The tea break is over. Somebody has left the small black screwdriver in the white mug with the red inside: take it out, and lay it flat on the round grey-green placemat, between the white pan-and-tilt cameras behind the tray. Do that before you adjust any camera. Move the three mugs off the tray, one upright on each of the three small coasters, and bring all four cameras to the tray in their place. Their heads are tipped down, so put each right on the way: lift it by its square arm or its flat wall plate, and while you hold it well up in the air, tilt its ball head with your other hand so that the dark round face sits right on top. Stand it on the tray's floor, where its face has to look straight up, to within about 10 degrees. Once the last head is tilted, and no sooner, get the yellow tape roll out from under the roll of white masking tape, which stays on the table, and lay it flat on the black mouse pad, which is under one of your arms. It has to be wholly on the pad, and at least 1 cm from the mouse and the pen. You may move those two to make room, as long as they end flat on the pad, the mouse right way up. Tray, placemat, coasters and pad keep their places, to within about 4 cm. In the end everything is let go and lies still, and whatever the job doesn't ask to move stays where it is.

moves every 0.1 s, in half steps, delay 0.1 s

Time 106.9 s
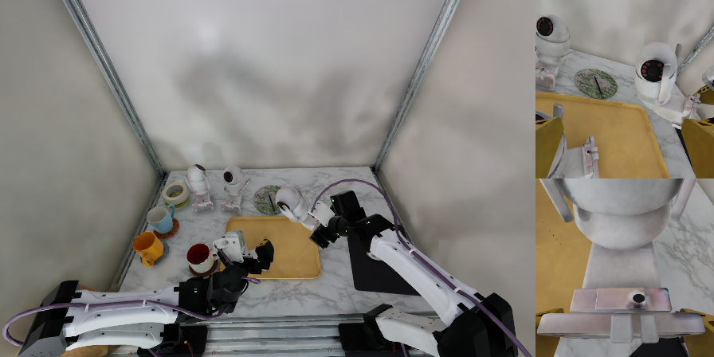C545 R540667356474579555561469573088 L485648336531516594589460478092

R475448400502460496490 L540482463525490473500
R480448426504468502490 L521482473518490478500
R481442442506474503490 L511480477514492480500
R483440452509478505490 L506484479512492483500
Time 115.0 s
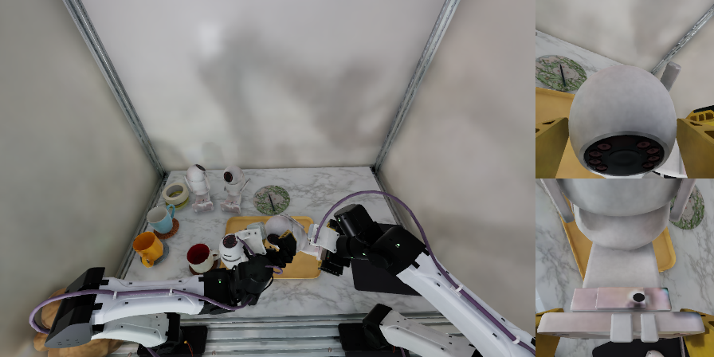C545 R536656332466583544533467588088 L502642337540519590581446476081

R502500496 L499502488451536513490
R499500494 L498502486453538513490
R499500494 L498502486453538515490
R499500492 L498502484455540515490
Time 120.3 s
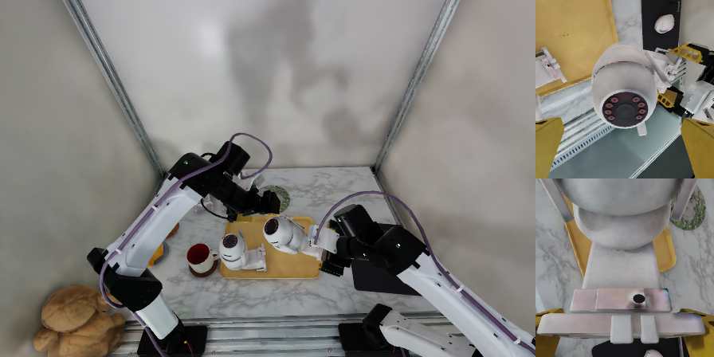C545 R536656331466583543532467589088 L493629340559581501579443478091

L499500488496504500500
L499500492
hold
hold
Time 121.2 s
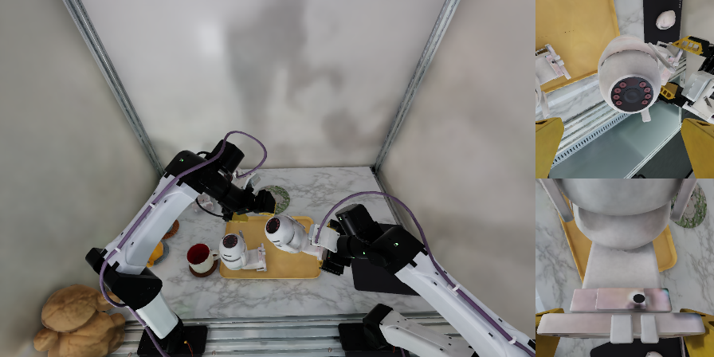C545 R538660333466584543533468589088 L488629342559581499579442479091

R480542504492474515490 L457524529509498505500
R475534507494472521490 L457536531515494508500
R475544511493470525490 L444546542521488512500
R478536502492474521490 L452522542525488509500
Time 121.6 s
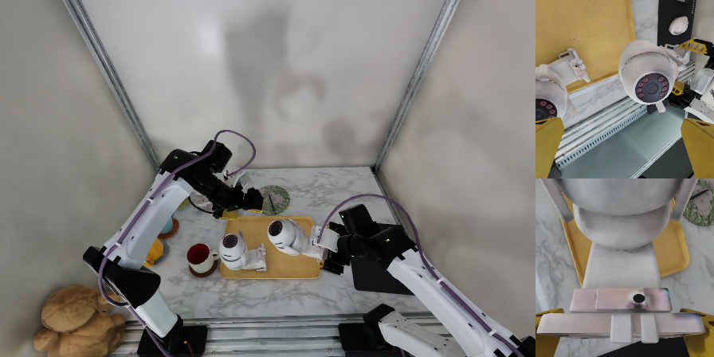C545 R539667336460584537530473592088 L481635347556583499582445482091

R472532497492472523490 L453514547535486508500
R468526498493470527490 L453520549537486508500
R468532500491470529490 L440538555538480512500
R471528493491474523490 L453524551533484510500
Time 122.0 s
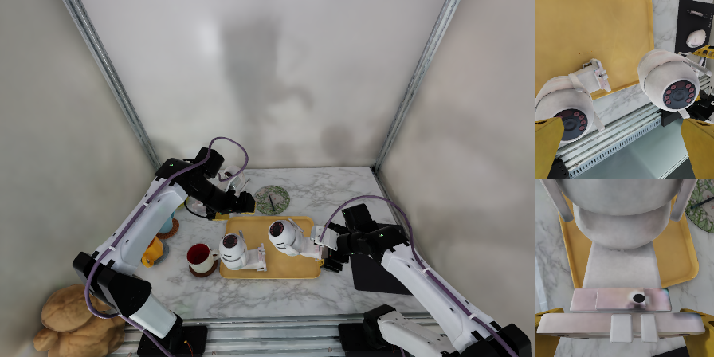C545 R538673339453582533526477594088 L474642351551585509585451483091

R469524489489474525490 L456522557535484510500
R467520490489472529490 L455526561540484512500
R467526492485472532490 L443538563540480514500
R470522483487476528490 L454522553536482512500
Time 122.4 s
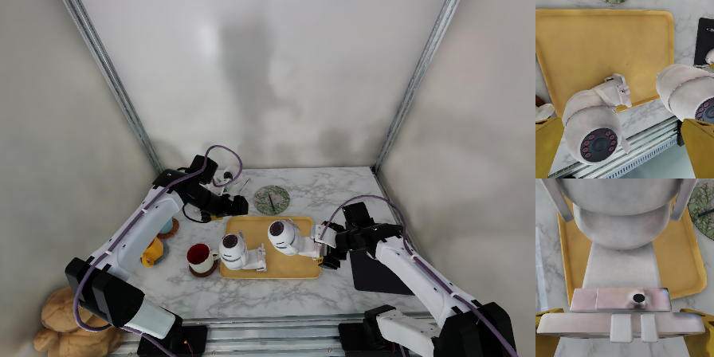C545 R537678343445579528521481596088 L467650357545587520589457485091

R468520479487474530490 L454516559538482512500
R465516478487474532490 L451520566540482512500
R464522480484474536490 L439534567542478513500
R469516473483476530490 L452518558536482512500
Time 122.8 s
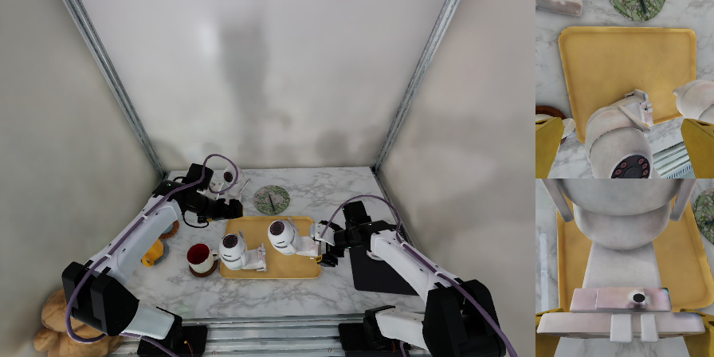C545 R536682346439575523516484597088 L460658362539587530592463487091

R468514469483476532490 L454514559538482512500
R468512469482476536490 L451510568542482513500
R468516469480474538490 L437528569542478515500
R472510467482478534490 L448514558538482514500
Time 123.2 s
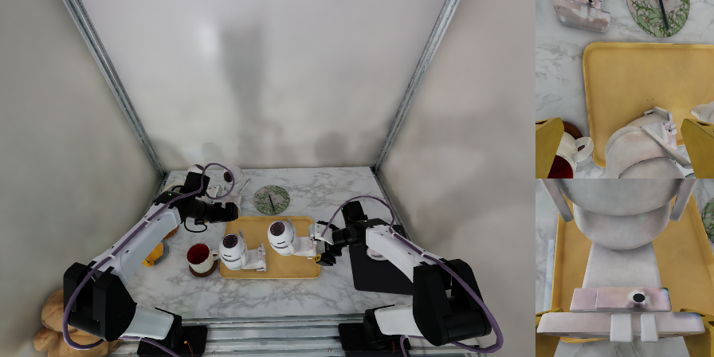C545 R534686347432571517511487599088 L454667368532586540595469490091

R472504465482478536490 L449508562540482514500
R472498463482478540490 L447504568544480513500
R474504463479476543490 L436518574544476515500
R476498462480480538490 L446506560538480514500
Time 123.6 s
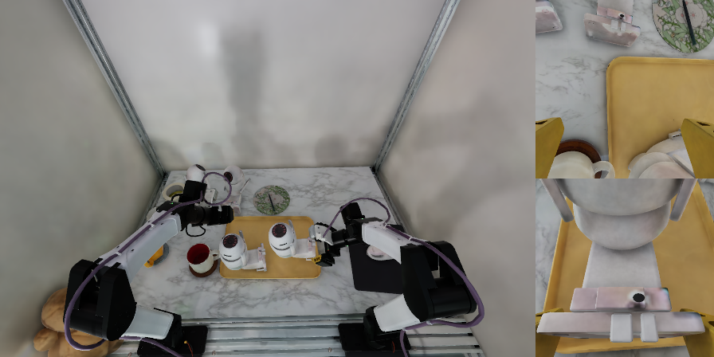C545 R533691348426567511506491599088 L447675373524583550597476494091

R476496464484484534490 L447504566540480516500
R474496467487488530490 L443510571540480516500
R476508466485492528490 L432530574540476518500
R479508460481492526490 L442524561532478515500
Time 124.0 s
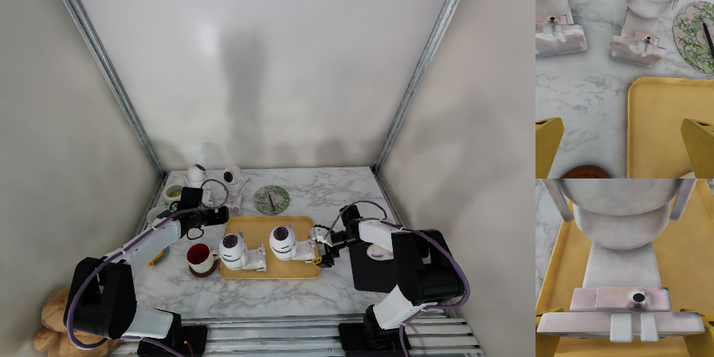C545 R533695349423564508501490599088 L441680379516578561598482498091

R481510452477492525490 L445520563532478517500
R480508450477492525490 L441512569538478518500
R480508448477494525490 L431520570538476518500
R480506446475494525490 L438518555532478517500
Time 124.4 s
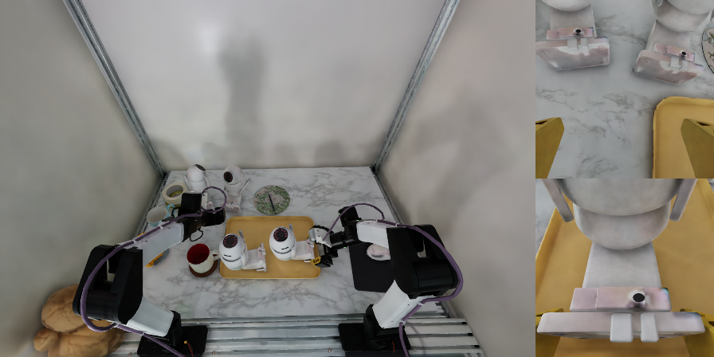C545 R532698350423563508501488599088 L434687386507573568599488503091

R482506446474494521490 L445506552532480515500
R484506445472494519490 L453494551534482512500
R486506443472494519490 L455496547532482513500
R486508443472494517490 L456500537525482511500
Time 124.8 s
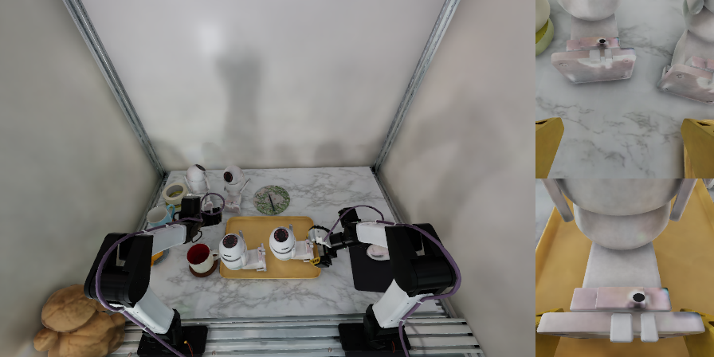C545 R532698350421561509501486599088 L428693391499567574599493508091

R486508443472494517490 L459496531523484509500
R488508443470494517490 L463492526521486510500
R488508443470494515490 L464492524521486508500
R487508441470494515490 L468496520517486508500
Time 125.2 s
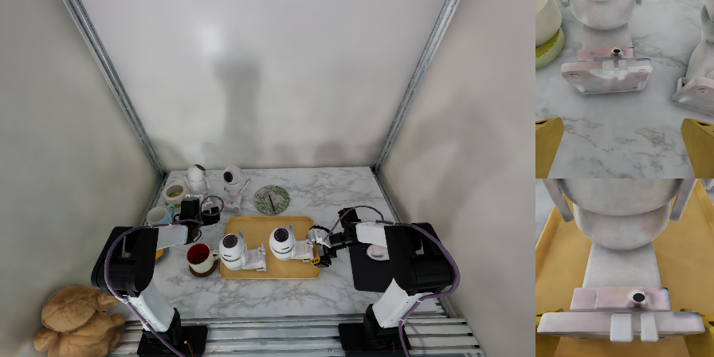C545 R532699351420560509501486599088 L425695395495563578599495511091

R487508441472494515490 L468498518517486508500
R489510441472494515490 L468498516517486508500
R490508443471496513490 L469494513515486506500
R492504449473496509490 L473490509513488507500
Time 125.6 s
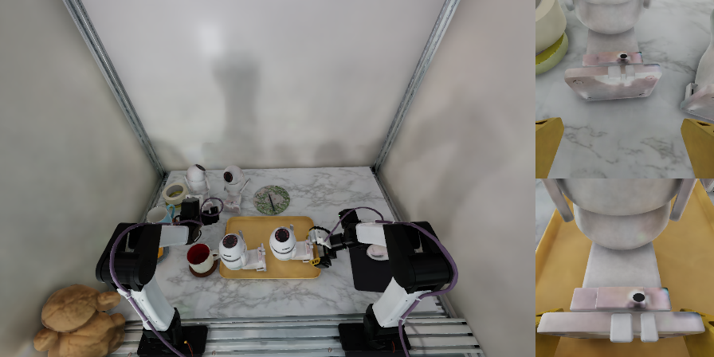C545 R532699350419558508501487599088 L423696397493561579599496512091

R492504451475496509490 L477486509513488505500
R493504453475496507490 L479486506513490505500
R493502455475496507490 L479488506511490505500
R494500460476498505490 L478490504511490505500
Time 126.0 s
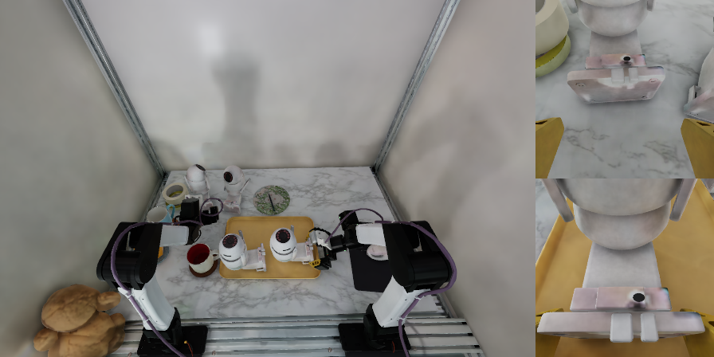C545 R531700349418556507501488599088 L423696397492560580599497512091

R496500466480498504490 L482492504508490503500
R495498476486498502490 L488494503506494501500
R496496484490498501490 L494494505504496502500
R497496494 L498496502
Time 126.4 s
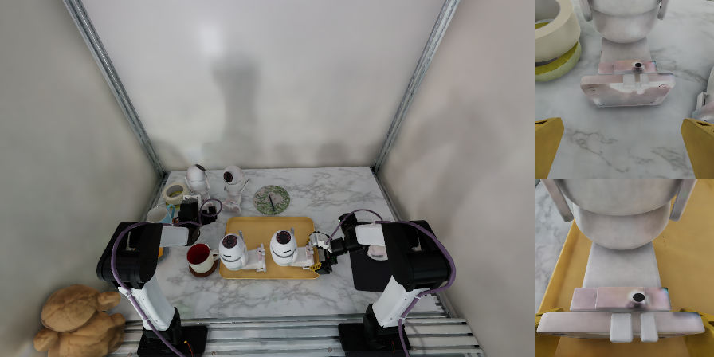C545 R531700344417555501500498600088 L420695398488557582599498516091

R498496502
R501496508
R499496508 L504504498
R499496510 L504504498
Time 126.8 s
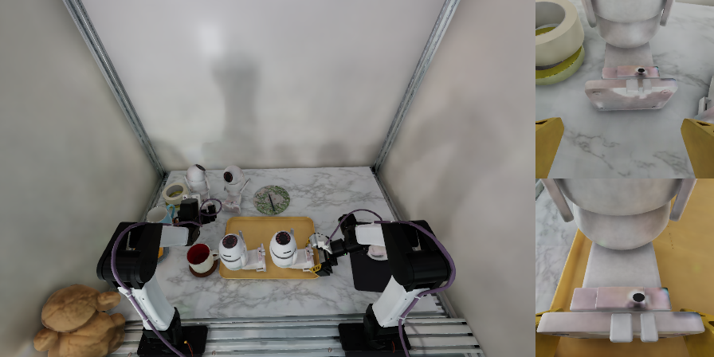C545 R531700343417555499499500600088 L420694398486555582598499517091

R499496508 L504504498
R499496510 L504502500
R499496508
R499496508
R501496508
R501496508 L503506508
R501498506 L503510512500500498500
L504510518
L503498526
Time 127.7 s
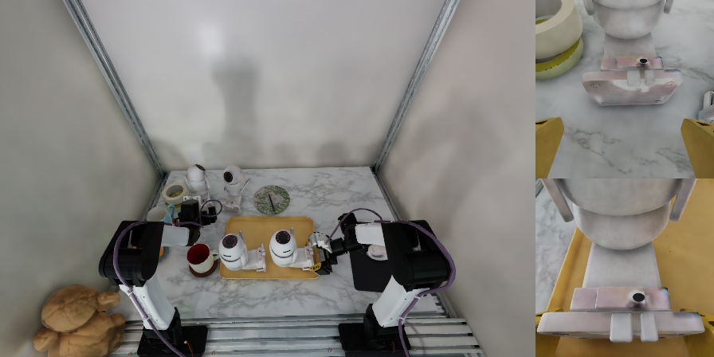C545 R531700344417555500499499600088 L420698397486558580599500517091

L504486532508500495500
L506478540511500495500
L506476540511502495500
L508474533511502495500
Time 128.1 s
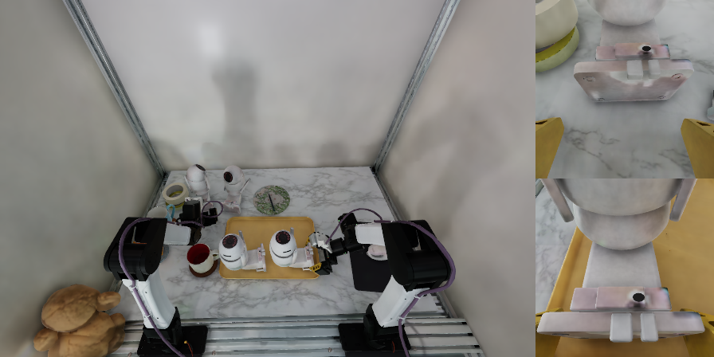C545 R531700344417555500499499600088 L420701398486560579598500517091

L507474527509502495500
L507472525509502495500
L507472525509502495500
L507472523510502497500
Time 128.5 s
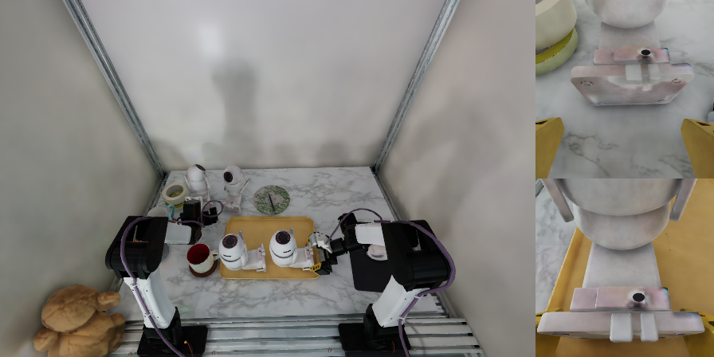C545 R531700343417555500499499600088 L420701399486559579598500518091

L507474523510502497500
L506478519508502497500
L506486513506502497500
L505494506
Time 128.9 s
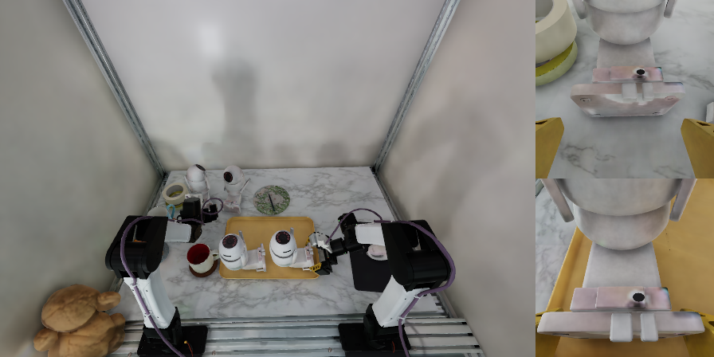C545 R531700343417555500499499600088 L420698402487557581598498517091

hold
hold
hold
hold
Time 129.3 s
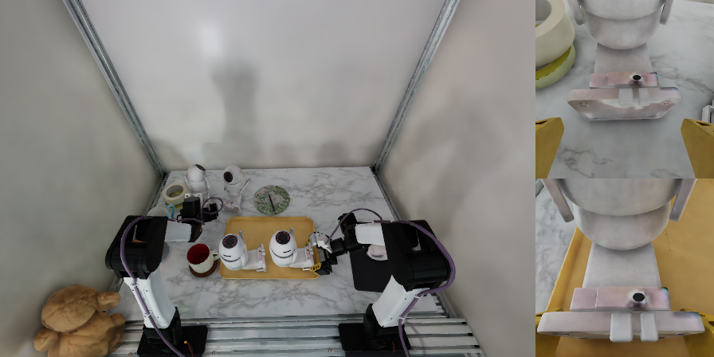C545 R531700344417555500499499600088 L421698402488556582599497517091

R500500500502500500514
R500500500502500500507
R500500500500500500506
R506508499499502494500
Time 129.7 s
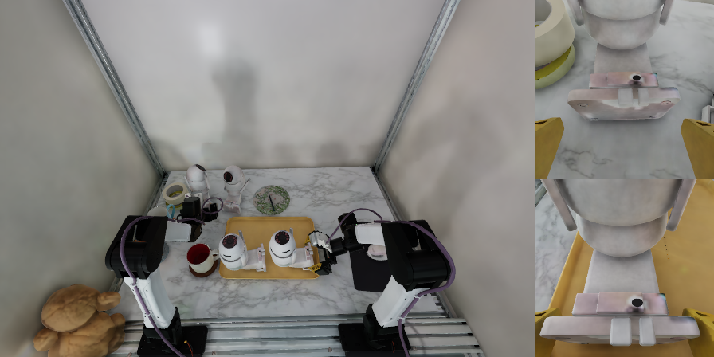C545 R530698344415552500499498600093 L421698402488556582599497517091

R508514499499502490500
R508514497499502490500
R521494494497502490500 L501506508
R531478492497502490500 L500512516
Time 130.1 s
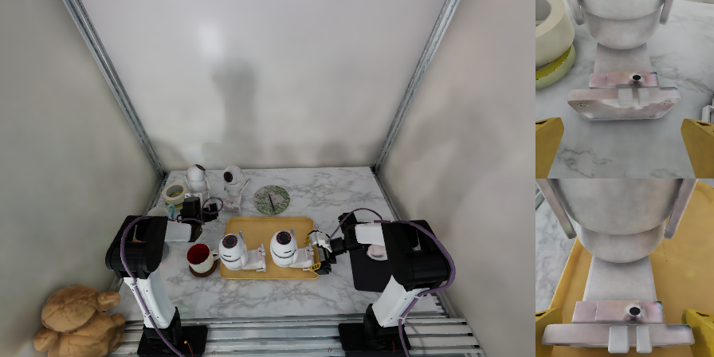C545 R529698344414551500499498600093 L421698402488556582599497517091

R535464490497502490500 L500514520
R527466489497500492500 L502506516
R522470481495498492500 L501498512
R522478479491498493500 L501494510
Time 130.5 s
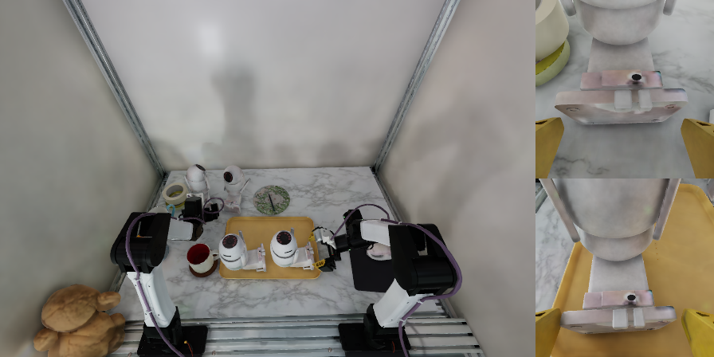C545 R533693345415553502500496600093 L421701404487557581599498517091

R522478479491498493500 L499496510
R520478482493500495500 L501498508
R518478480493498495500 L501500506
R518480480493498495500 L501500506
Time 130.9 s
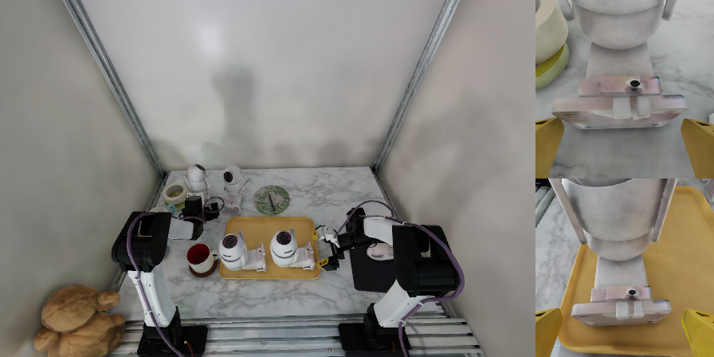C545 R535691344415553501500498600093 L421701405487556582599497517091

R516480482495498494500 L499498506
R516480482495500494500 L499498506
R512484481493500495500 L501498506
R510488485493500495500 L500498504
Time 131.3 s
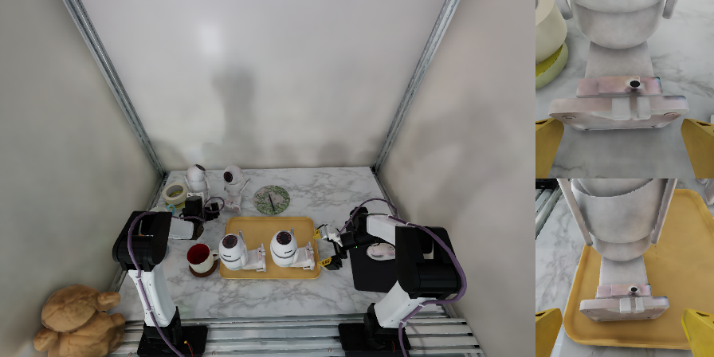C545 R537688344415553501499498600093 L421701406487557582599497517091

R508494485493498495500 L500498504
R508496485495500494500 L500496504
R506498485495500494500 L500496504
R507498487493500495500
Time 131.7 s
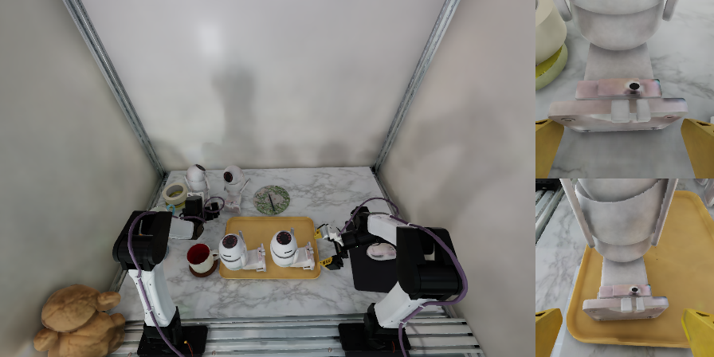C545 R537687344415553500499498600093 L421701406487556582599497517091

R505498487493500495500
R505500491
R504498496
hold
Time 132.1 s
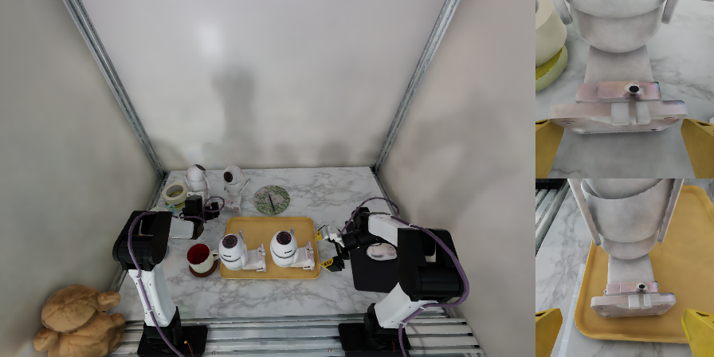C545 R538687342416555499499501600093 L421701406487556582599497517091

hold
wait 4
L498506504
L497508508500498500500
L495510513500496502500
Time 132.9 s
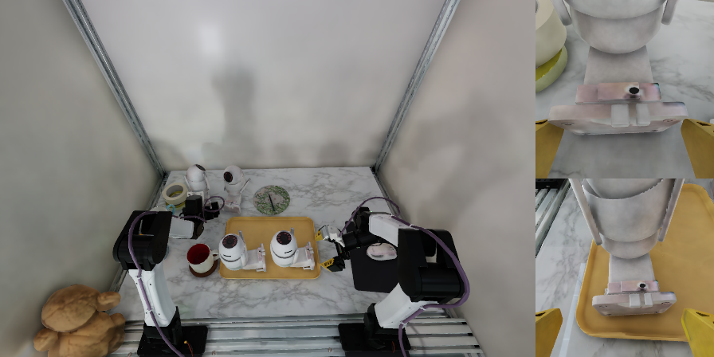C545 R538687342417555499499501600093 L421701407487556582599497517091

L495510513
L494508515
L493504513502496502500
L495500509
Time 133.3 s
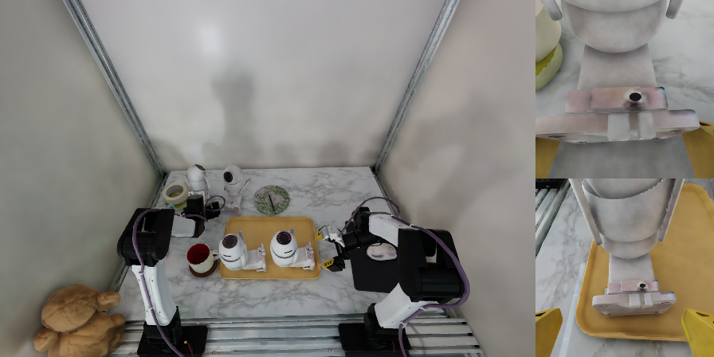C545 R538687342417555499499501600093 L421703409487557581598498517091

L494498503
L494496501
L494496501
L496496500
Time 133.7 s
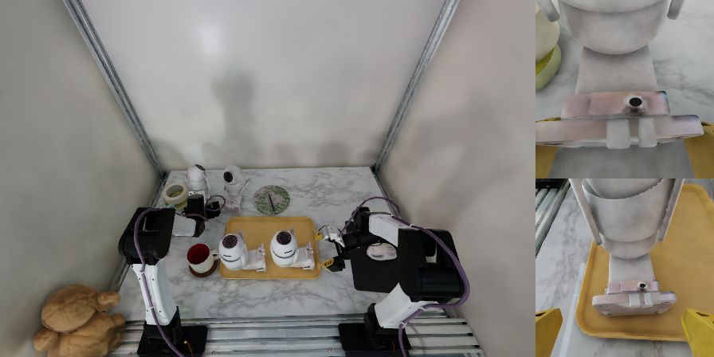C545 R538687342417555499499501600093 L421703410487556582598498517091

L496498498
L496500498
L496502498
L498502498
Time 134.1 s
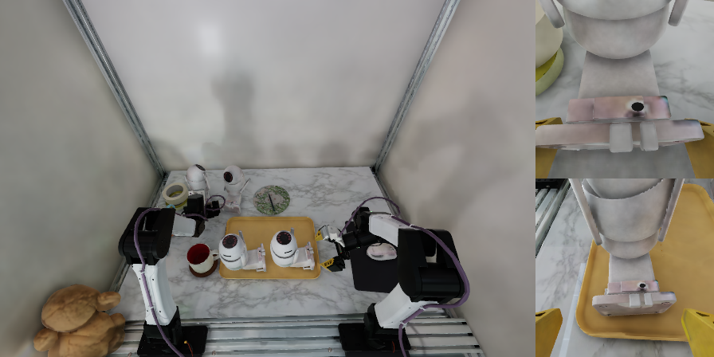C545 R538687342417555499499501600093 L420703410486555582598498518091

hold
hold
hold
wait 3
L500502498498500500460
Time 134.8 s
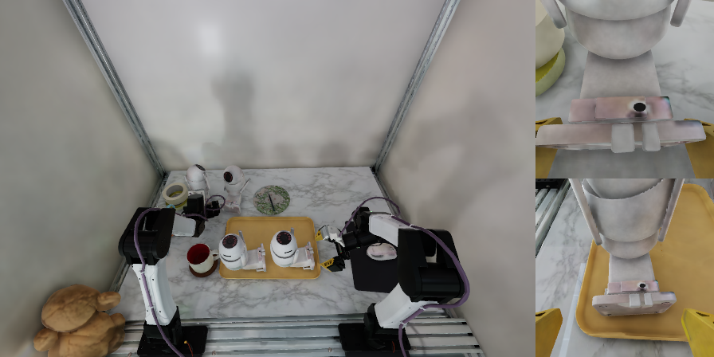C545 R538687342417555499499501600093 L420703410485555582598498519091

L500502498498500500460
L500502498498500500460
L500502498498500500460
L500502498498500500460
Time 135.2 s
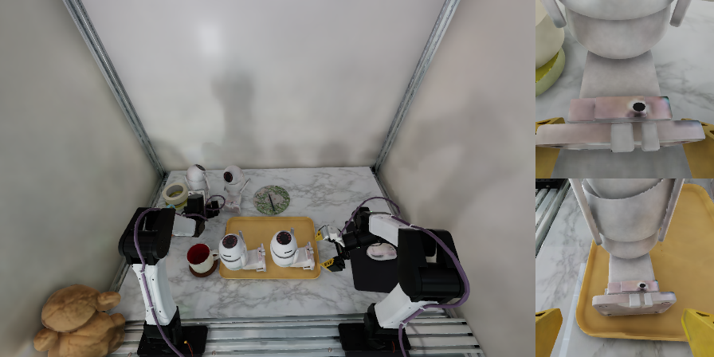C545 R538687342417555499499501600093 L420703410485555582598498519087

R509486509502506502500 L500480498
R518472516504512504500 L500456498
R524462519505518506500 L500428498
R522456518503518508500 L502400496
R515462508497516510500 L500390498
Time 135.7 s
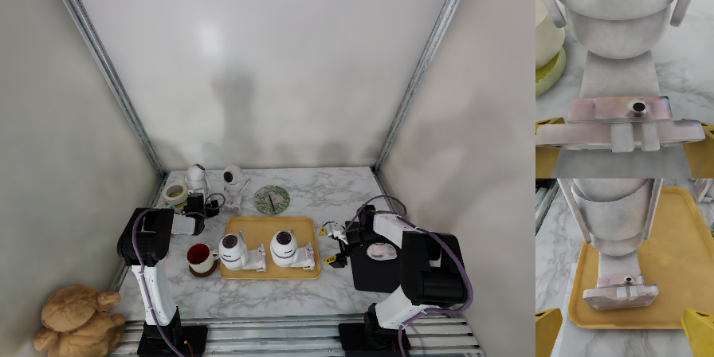C545 R541684345417555506505495600093 L420702409485559580598499519087

R511466505493514511500 L501366506510500499490
R510468501491514511500 L502342516518500498490
R504474498491512509500 L505348526526500499490
R499480494491508509500 L504360534532500498490
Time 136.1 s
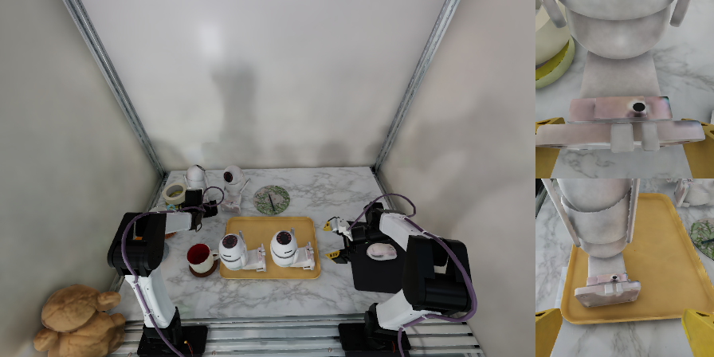C545 R544680348417553513511492599093 L420697404485568572598502519087

R502478496491508509500 L504348534534498498490
R502480496489508509500 L502358532532498498490
R502482496491508509500 L502358534534498498490
R502478498491510509500 L508334531542504501490
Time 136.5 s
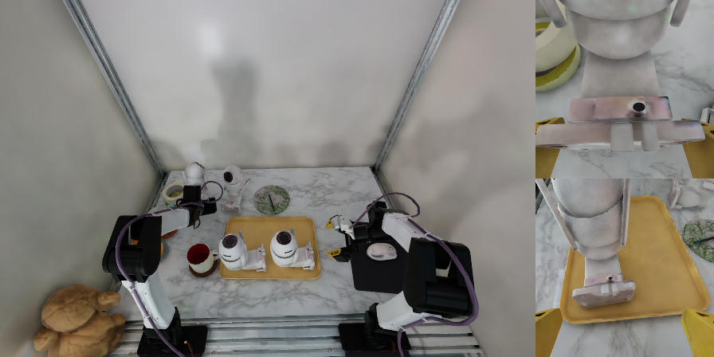C545 R545678349416552516514492599093 L420693404485569571598502519087

R502480496491508509500 L508342531542504501490
R499484494491506509500 L508352533542504501490
R504480498491508509500 L513338529547508505490
R502482496491508509500 L513352529543508505490
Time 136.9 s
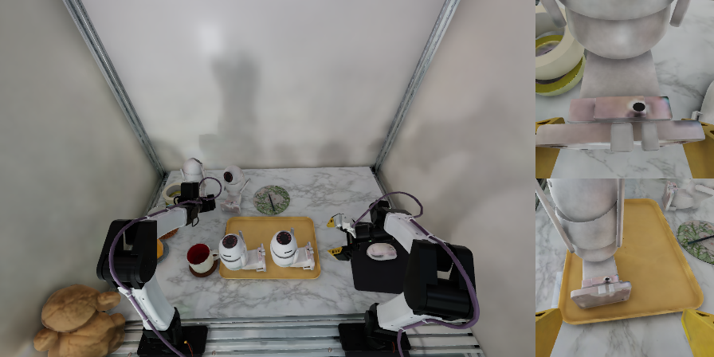C545 R546676349416552518516492598093 L420687403485567572598502519087

R500482496493508509500 L513358529541508506490
R502478498493508509500 L515340523545510507490
R502482498493508509500 L513352523543508507490
R500486498491506509500 L511358523541508506490
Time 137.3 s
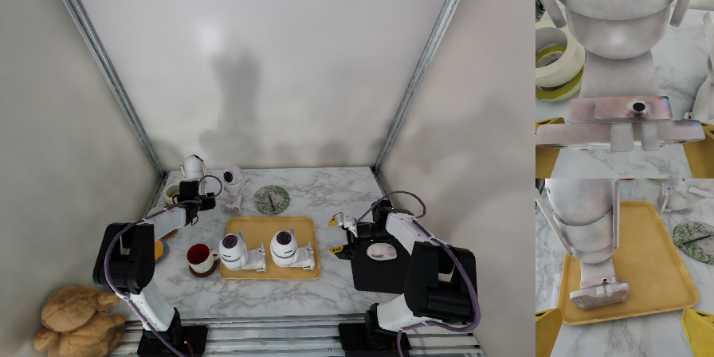C545 R547675350416551521519492598093 L421682403486565575599503516087

R497488494491506507500 L509366525541506506490
R502478500493508509500 L520352514543512509490
R502480498493508509500 L520356514543510507490
R506474501495510509500 L530334503549516511490
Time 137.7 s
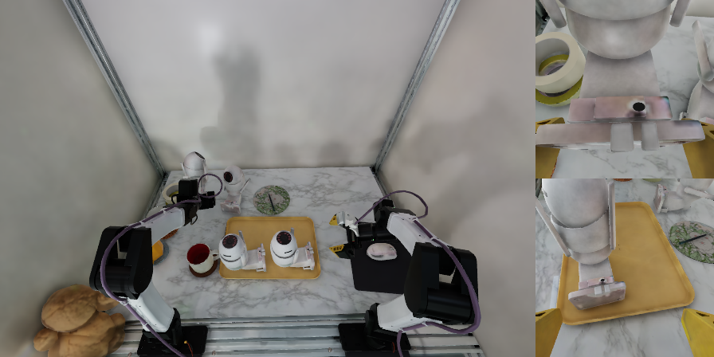C545 R548674350416550522521492598093 L422679403487563576599505514087

R502480500493508509500 L523350506547512509490
R506474501493510511500 L528346497548514513490
R504476502493510511500 L522362500544512511490
R508472503493512511500 L539360492546516513490
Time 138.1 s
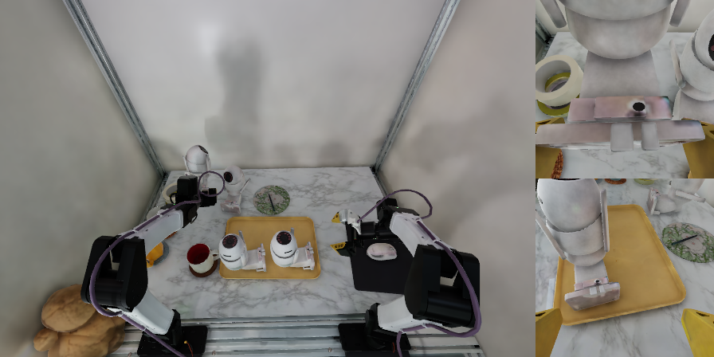C545 R550671352417549526525491596093 L426669401490557582599508506087

R508468503495512511500 L555356486550518515490
R513464507495514513500 L568350478552522516490
R506470503495510511500 L551358490549516511490
R502478500493508511500 L528364501549510505490
